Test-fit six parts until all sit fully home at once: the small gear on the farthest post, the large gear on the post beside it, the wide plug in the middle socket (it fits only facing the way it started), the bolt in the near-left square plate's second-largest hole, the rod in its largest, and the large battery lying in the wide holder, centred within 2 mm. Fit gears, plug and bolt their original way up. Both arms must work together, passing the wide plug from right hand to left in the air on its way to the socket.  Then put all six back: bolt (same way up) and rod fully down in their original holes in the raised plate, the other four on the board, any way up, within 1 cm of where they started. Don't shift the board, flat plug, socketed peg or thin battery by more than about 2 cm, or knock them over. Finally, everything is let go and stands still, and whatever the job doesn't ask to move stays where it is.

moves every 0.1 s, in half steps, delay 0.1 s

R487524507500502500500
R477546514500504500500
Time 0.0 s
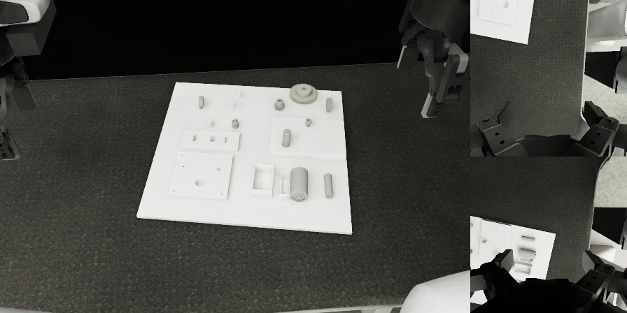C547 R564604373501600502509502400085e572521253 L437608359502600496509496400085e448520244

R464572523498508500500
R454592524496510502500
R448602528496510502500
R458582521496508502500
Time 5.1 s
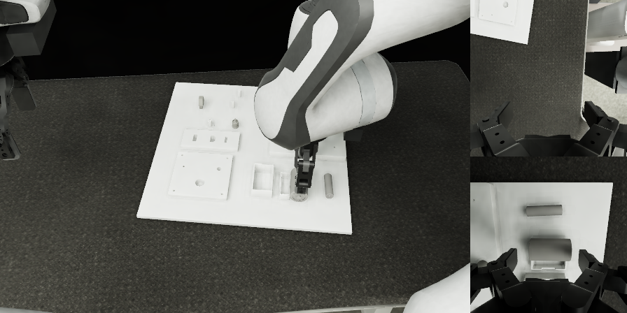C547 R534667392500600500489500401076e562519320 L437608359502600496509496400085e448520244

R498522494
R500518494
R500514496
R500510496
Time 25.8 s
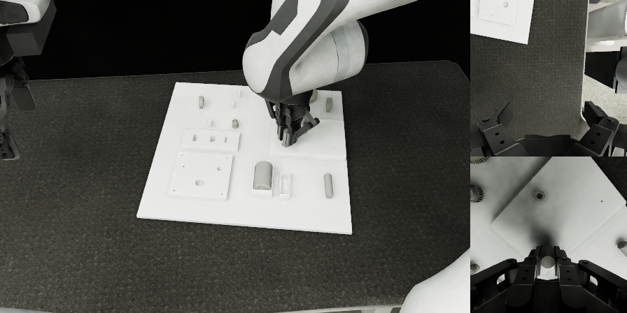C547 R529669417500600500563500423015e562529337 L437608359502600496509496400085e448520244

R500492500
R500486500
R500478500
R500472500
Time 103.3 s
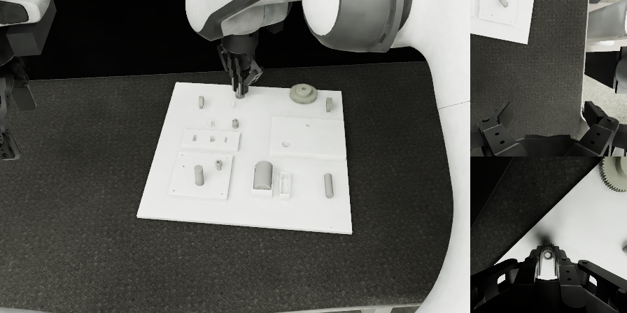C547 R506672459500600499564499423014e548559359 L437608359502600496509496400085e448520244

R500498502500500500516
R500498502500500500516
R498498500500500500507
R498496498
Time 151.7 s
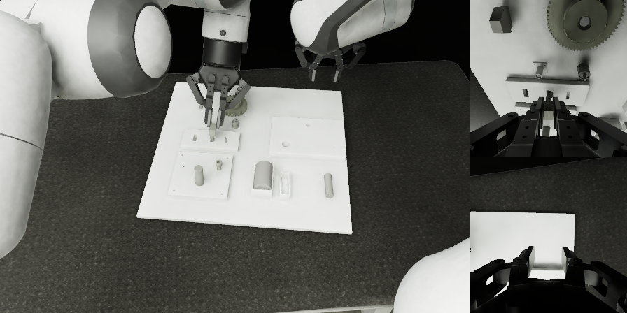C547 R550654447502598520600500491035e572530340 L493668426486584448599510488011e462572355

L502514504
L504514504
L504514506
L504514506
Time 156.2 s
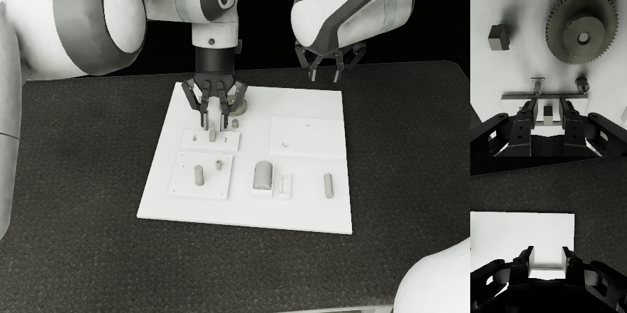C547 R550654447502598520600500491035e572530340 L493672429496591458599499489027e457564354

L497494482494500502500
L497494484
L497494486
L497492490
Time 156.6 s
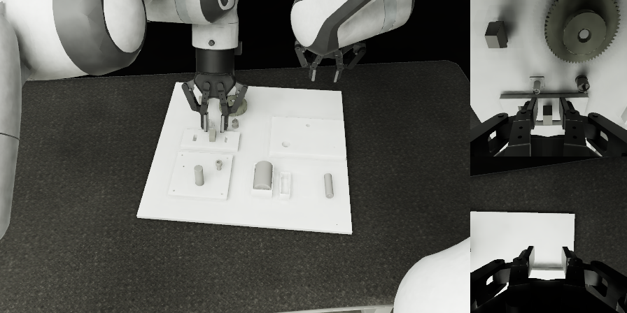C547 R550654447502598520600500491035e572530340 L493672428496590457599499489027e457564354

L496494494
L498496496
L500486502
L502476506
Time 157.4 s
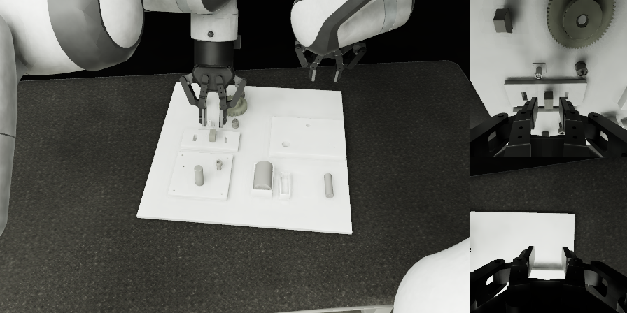C547 R550654447502598520600500491035e572530340 L493666427496589455599499489027e457561352

L492416503506502498500
L481414492508506499500
L472414480510508499500
L474438478506506498500
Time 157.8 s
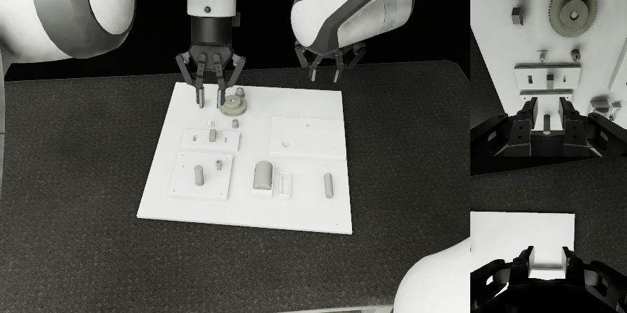C547 R550654447502598520600500491035e572530340 L492654428496590457599499488027e456555349

L465452463510508499500
L456462452514510497500
L446466444518512497500
L456474454518510497500
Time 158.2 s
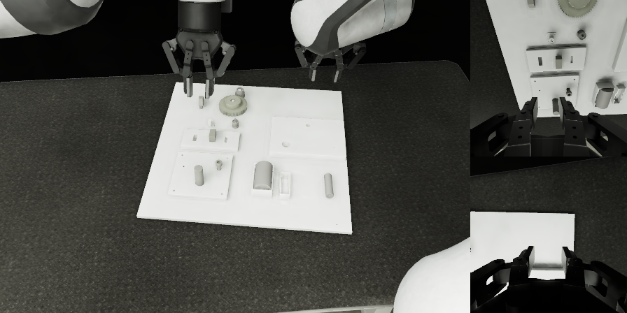C547 R550654447502598520600500491035e572530340 L486645423494591460599499484027e453544342

R486502495498500500500 L454468450520512498500
R473504488 L452466448522512496500
R461506483496500500500 L446462444525514494500
R465506483 L457468456520512496500
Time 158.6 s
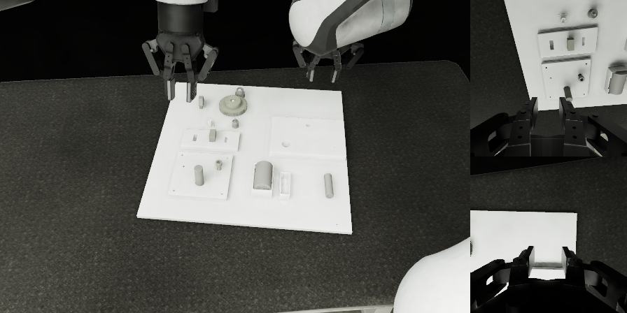C547 R548654447502598520600500491035e572530340 L479640415493594466598500479027e450532331

R452508476494500500500 L456464454520512496500
R440510471492502499500 L456462454523514494500
R427512464490502499500 L452458452525514492500
R440510471492502499500 L463466463523512494500
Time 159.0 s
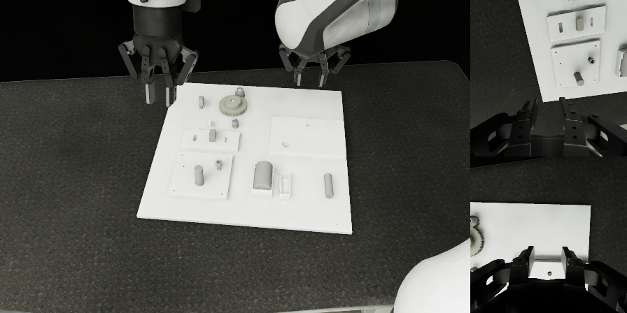C547 R539655443502599517600500491035e569530340 L470634406494596474596499473027e448522317

R438510471492502499500 L459460463523512494500
R436512471492502499500 L457458460525514494500
R428512468492502499500 L451454456525516494500
R442512477494502500500 L460460469523512494500
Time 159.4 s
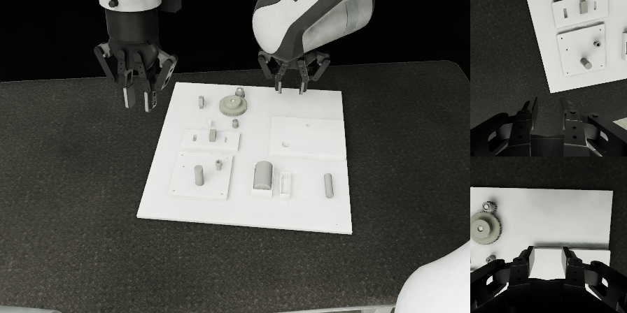C547 R531656439502599513600499491035e566530340 L464630399494598480595499468027e448517305

R438512477494502500500 L457456466523512494500
R434514475492502501500 L455452466525514492500
R426516472490504501500 L449448462527516492500
R439514481492502501500 L460456473525512494500
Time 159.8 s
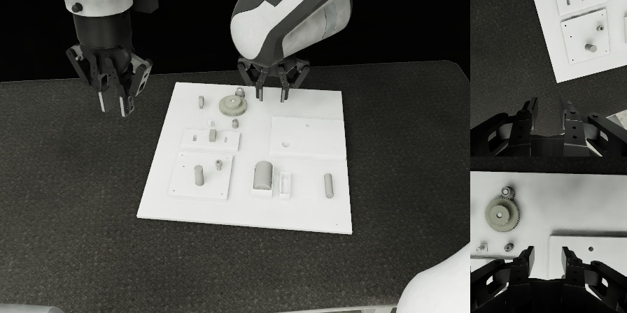C547 R521657434501599510600500491035e563531340 L457625391497599487593498463027e449514291

R433514483492502499495 L466458477522512496500
R427514482492502499495 L471460482520512496500
R420516477492504499500 L473462486521512494500
R414516475490504501500 L480470496518508495500
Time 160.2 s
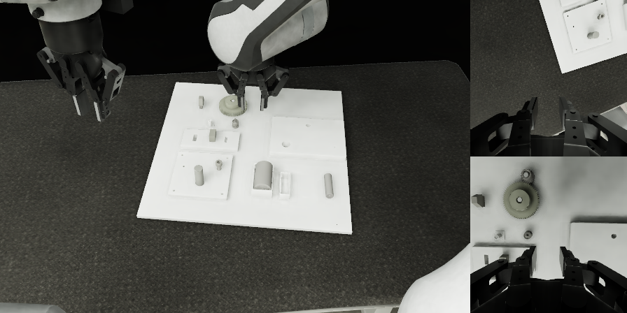C547 R511658429501600506600499491030e560531340 L451621384498600493591499459027e450513278

R420516477492502501500 L489476507516506497500
R431516484492502501500 L499482518512506499500
R445516490494502500500 L504484524510504499500
R456514494494502500500 L506486529510504499500
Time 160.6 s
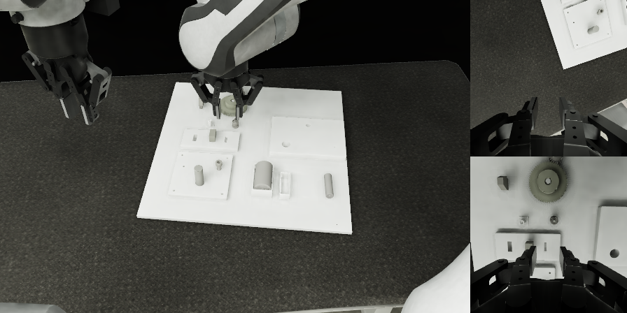C547 R500660424500600503600500490030e557533342 L448619381499600496591499458027e450513272

R466518499 L506486529510504499500
R474522502 L506488525508504499500
R480524502 L505490516
R484526503 L505492510
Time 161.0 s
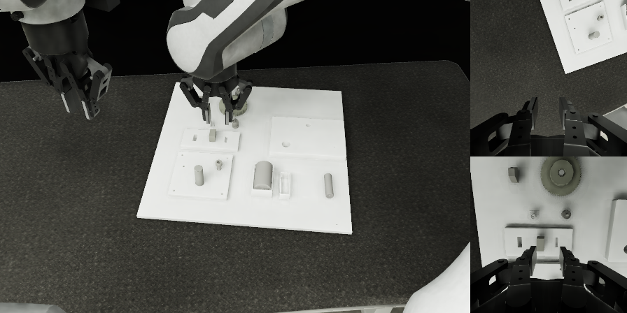C547 R495661423500600501600500490030e555535343 L448618383499600500590500456027e450513272

R484526505 L504494506
R483524507498502500500 L502496504
R483522509
R487518511
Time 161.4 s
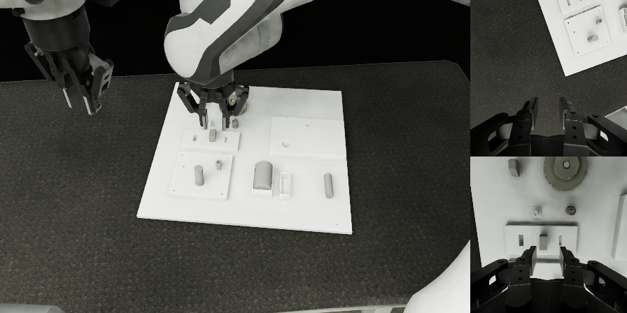C547 R494664421500600499599500490030e554536344 L449617384500600501590501456027e450513272

R489514511
R491510511
R493508509
R495508510
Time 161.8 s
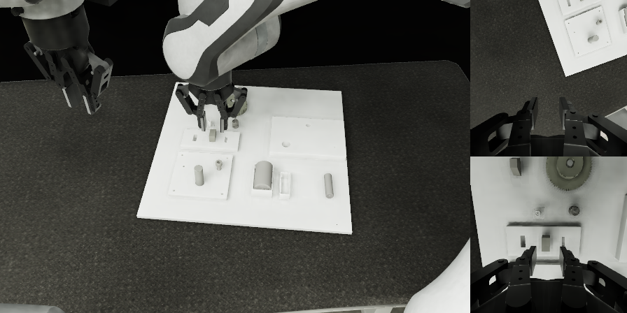C547 R493665422500600499599500489030e554537345 L449617385500600501590501456027e450513272

R497506508
R502504506
R502502502
hold
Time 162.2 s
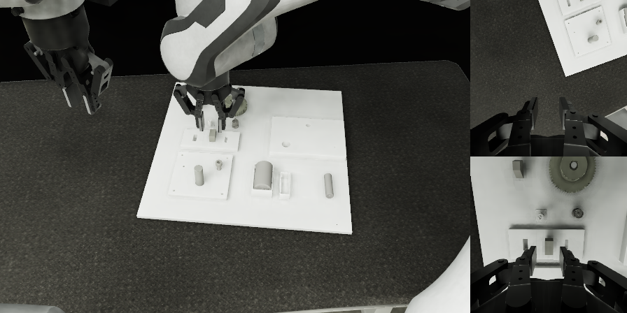C547 R492666423500600499599500489030e553538346 L449617385500600501590501456027e450513272

hold
hold
hold
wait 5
R502506500
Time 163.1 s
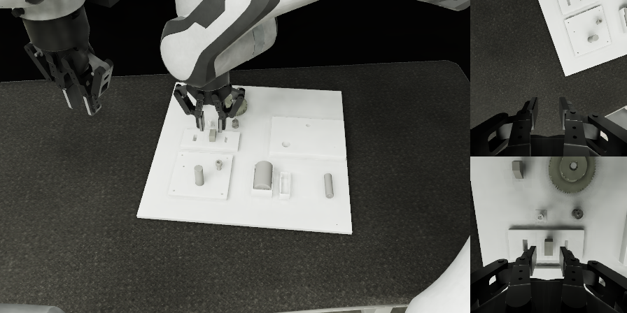C547 R492666423500600499599500489030e553538346 L449617384500600500590500456027e450513272

R502514500500498498500
R502520500
R500520498
R498522500
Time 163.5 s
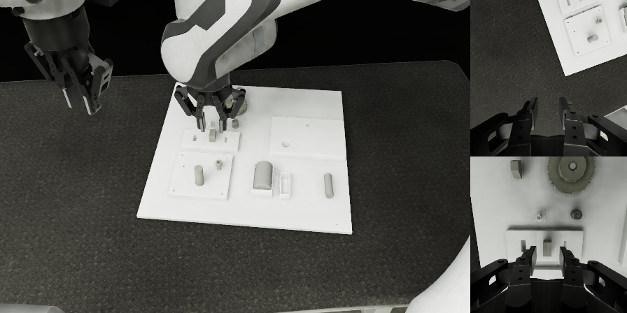C547 R493667423501600499599499490030e552538346 L449617384500600500590500456027e450513272

R498524502
R498520504
R496520506
R493520507
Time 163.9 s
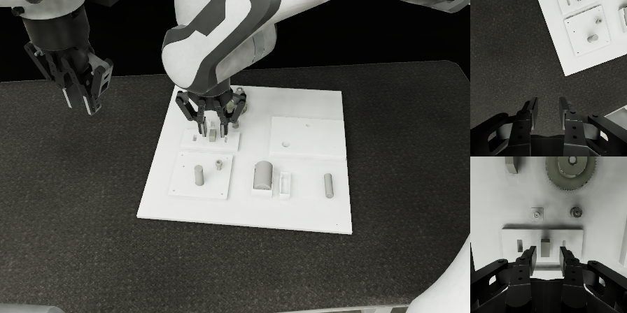C547 R493669422502600498599498490030e552539347 L449617384500600500590500456027e450513272

R493516507
R493514509
R493510509
R493508509
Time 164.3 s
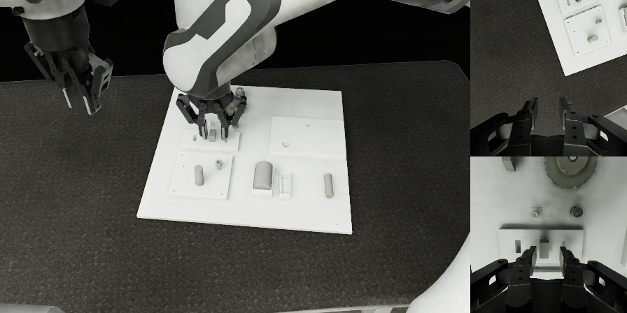C547 R493671422502600498599497490030e552540348 L449617384500600500590500456027e450513272

R491508509
R491508509
R493508507
R496506506
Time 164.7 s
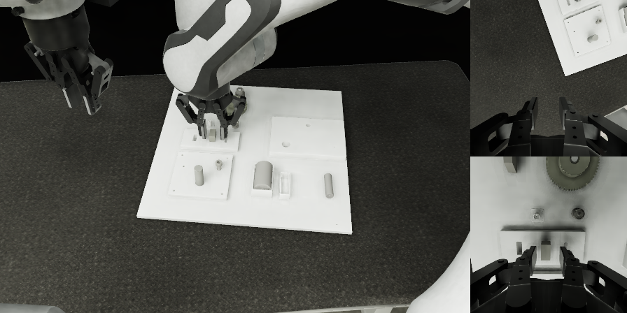C547 R493671422502600499599498490030e552540348 L449617384500600500590500456027e450513272

R498502504
hold
hold
hold
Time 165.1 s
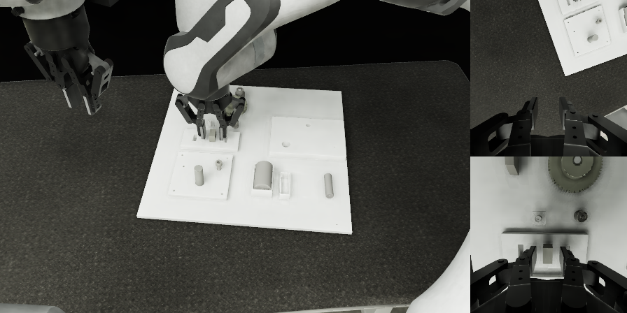C547 R492672423501600499599499490030e552541348 L449617384500600500590500456027e450513272

R500498498500498500470
R500500498500498500470
R500500498500498500473
R502500498500498500483
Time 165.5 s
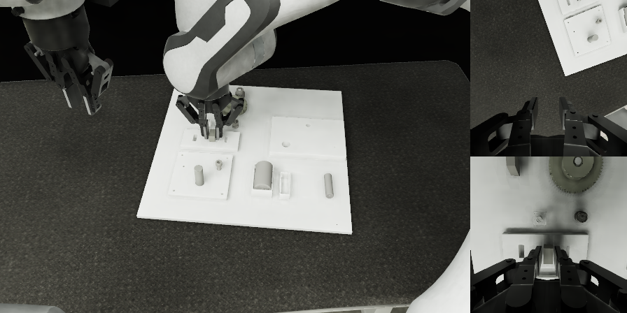C547 R492672423501600499599499490014e552541348 L449617384500600500590500456027e450513272

R502500498500500500488
R502500498500500500488
R502500498500500500488
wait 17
R500488498
R500478498
R500466498
R500454498
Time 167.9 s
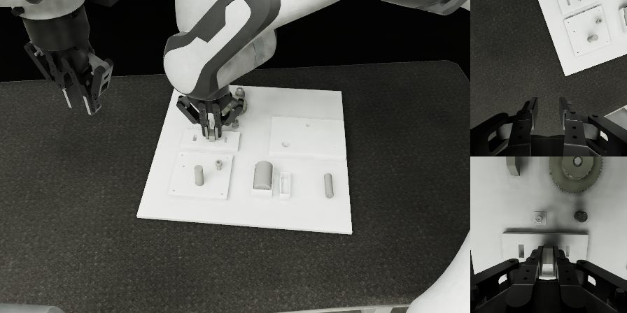C547 R492672423501600500600499490012e552541348 L449617384500600500590500456027e450513272

R500444498
R500438498
R518432503
R532430505
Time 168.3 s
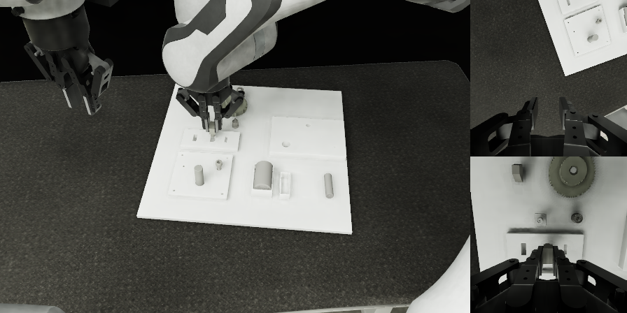C547 R493666424501600502600499490012e552538346 L449617384500600500590500456027e450513272

R555446510494500502490
R573464514492498501490
R581478517492498501490
R585488517492498503490
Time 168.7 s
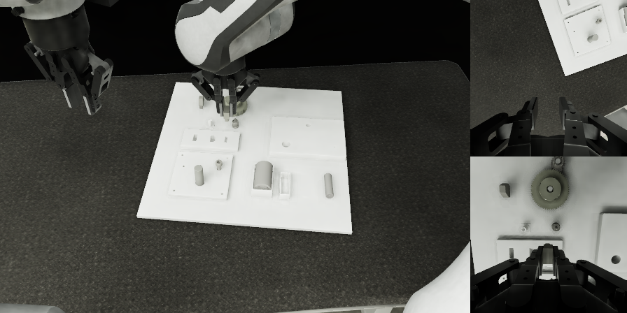C547 R504660429502600502600498490012e557535343 L449617384500600500590500456027e450513272

R583490517494500504490
R579488518494500504490
R576488522
R576486524
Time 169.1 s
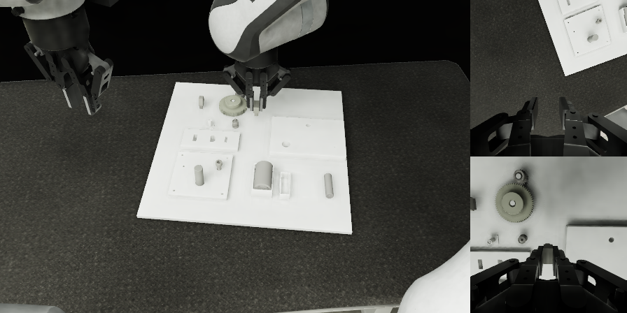C547 R516660432502600501600498490012e562534344 L449617384500600500590500456027e450513272

R576488524
R578488526
R578488528
R576488530
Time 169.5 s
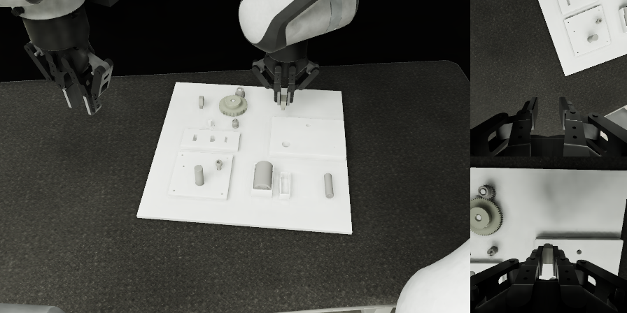C547 R530661437502600501599498490012e566534344 L449617384500600500590500456027e450513272

R576488534
R575486538498498504490
R573488540498498504490
R563504539498498506490
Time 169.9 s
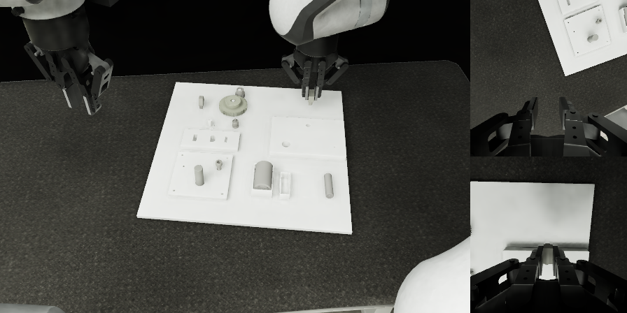C547 R545660441503600501600497490012e570534344 L449617384500600500590500456027e450513272

R549518536496498506490
R535528533496498506490
R516528529496498506490
R500532526498498506490
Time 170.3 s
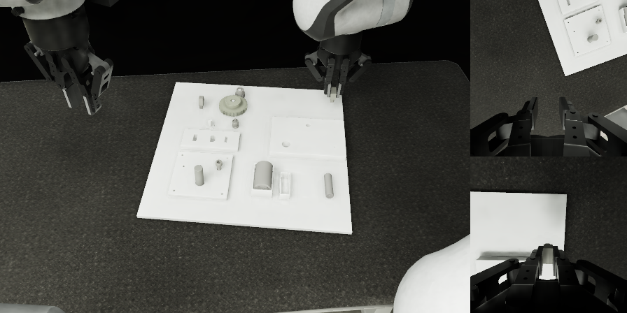C547 R555662443503600501600497491012e574535346 L449617384500600500590500456027e450513272

R490530523498498506490
R486530523500500506490
R486528523
R488522523
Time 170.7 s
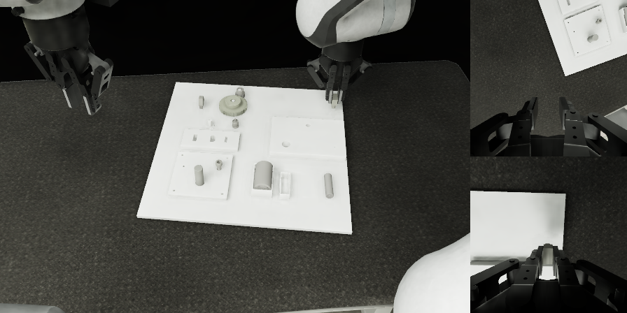C547 R556666443502600499600498491012e574538348 L449617384500600500590500456027e450513272

R490520523
R490520523
R490518523
R490518523
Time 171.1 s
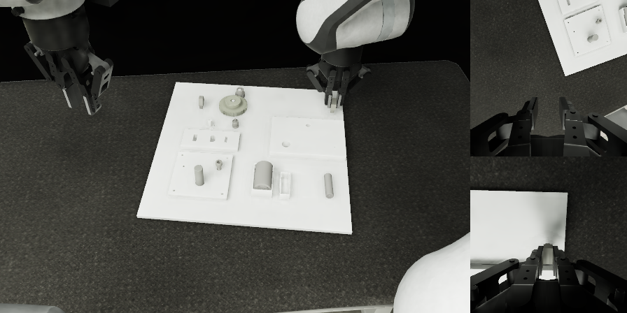C547 R556669443501600499600498491012e575539349 L449617384500600500590500456027e450513272

R490514523
R490510523
R490506525
R490504525
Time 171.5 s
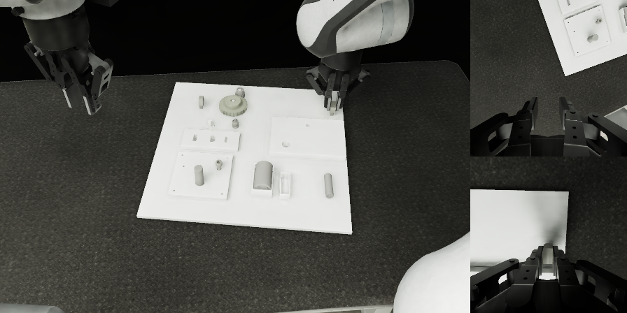C547 R556671443501600499600499491012e575540350 L449617384500600500590500456027e450513272

R490502521
R495502514
R498502504
hold
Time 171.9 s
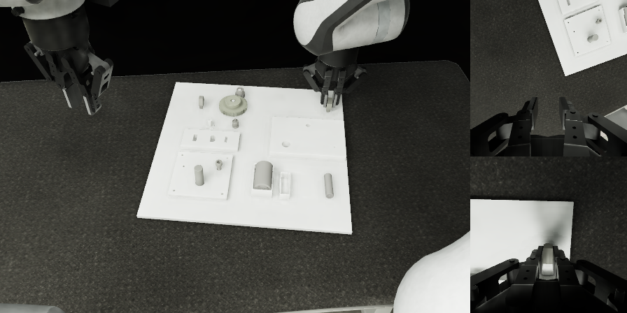C547 R554671447500600501600500491012e575542351 L449617384500600500590500456027e450513272

R502500494
R502500494
R502500494
R500500494
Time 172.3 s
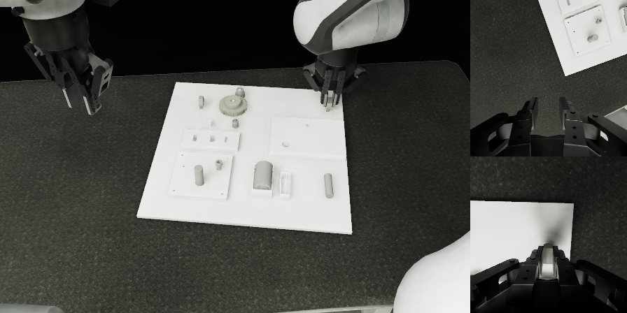C547 R555671447500600500600500491012e575542352 L449617384500600500590500456027e450513272

R500500496
R500500496
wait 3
R500498498
hold
R500498498498500500516
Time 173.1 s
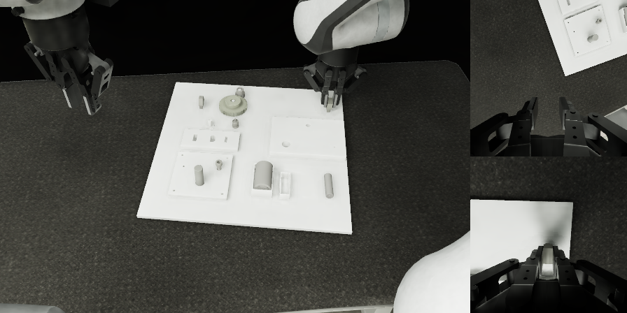C547 R555671447501600500600499491012e575542352 L449617384500600500590500456027e450513272

R500498498498500500516
R498498498500500500516
R498496502502500500507
R498496502
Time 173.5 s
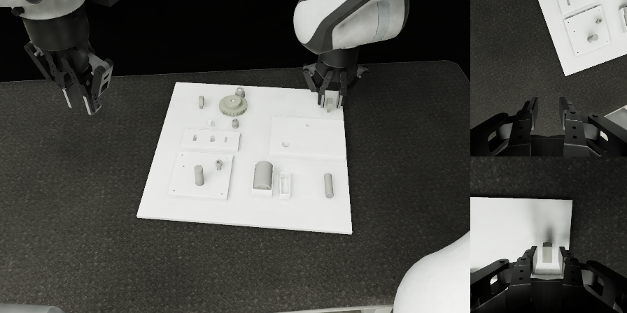C547 R555672446501600499600499491028e575542352 L449617384500600500590500456027e450513272

R498496502
R498496502
R498496502
R498496502
R498496502
R500496502
R500484502
R500472500
R500462498
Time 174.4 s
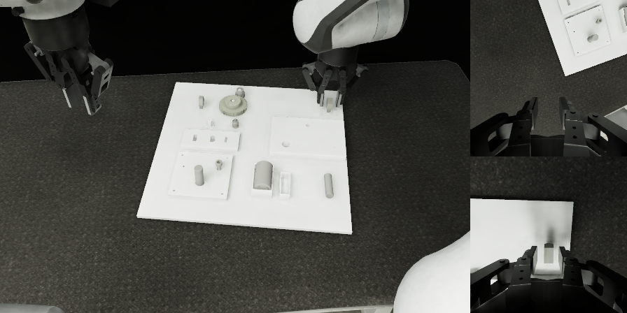C547 R555670447501600500600499491028e574541351 L449617384500600500590500456027e450513272

R500458494
R477468490496504500500
R453480486494508502500
R425490486494514502506
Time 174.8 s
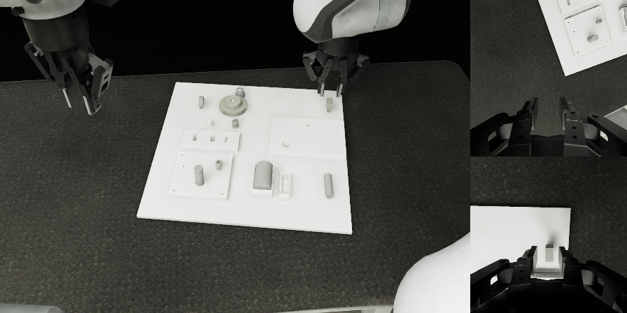C547 R554665448501600502600500491028e573540350 L449617384500600500590500456027e450513272

R407496488494518500506
R404496492494520500505
R404496498494522500505
R407498503494522500505
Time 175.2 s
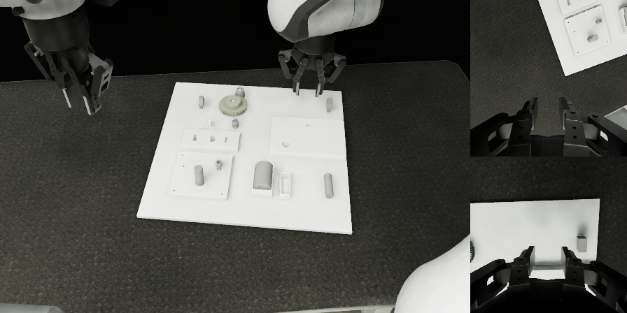C547 R540664447500600502599500484034e569539349 L449617384500600500590500456027e450513272

R413502507494524498505
R413506509494524498500
R411510511494524498500
R413512511494524500500
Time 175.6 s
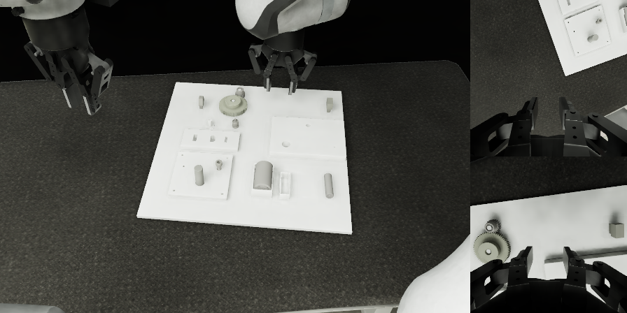C547 R526662447500600501597501475039e563540350 L449617384500600500590500456027e450513272

R417512513496522500508
R427514514496522498508
R439514513494520498506
R449514512494518498500
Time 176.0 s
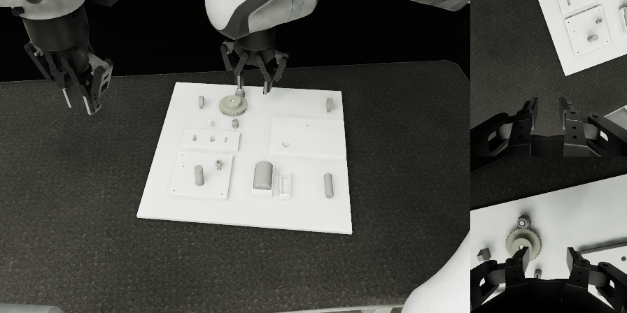C547 R512661447499600502594501467047e557543351 L449617384500600500590500456027e450513272

R459514513494514498500
R473520512496512498500
R481526511496510498500
R489530507494510498500
